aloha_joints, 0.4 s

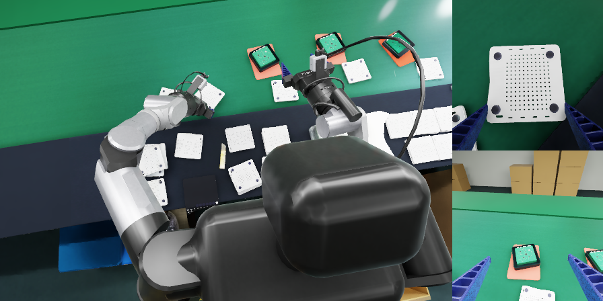R joints -10 -11 -3 -117 -18 45 -96, 535 -222 248, 95 15 -27, 16 -99 2, 103. L joints -74 41 -99 -58 -64 -18 -63, 532 118 37, 40 -42 -81, -71 -70 1, 101. Camera 74 106 1022, 24 -5 -97, -17 -99 1
[-1.296, 0.723, -1.730, -1.004, -1.118, -0.315, -1.102, 0.97, -0.176, -0.191, -0.060, -2.043, -0.306, 0.783, -1.674, 1.00]

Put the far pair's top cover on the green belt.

[-1.306, 0.642, -1.823, -0.898, -1.126, -0.251, -1.271, 0.87, -0.176, -0.191, -0.060, -2.043, -0.306, 0.783, -1.674, 1.00]
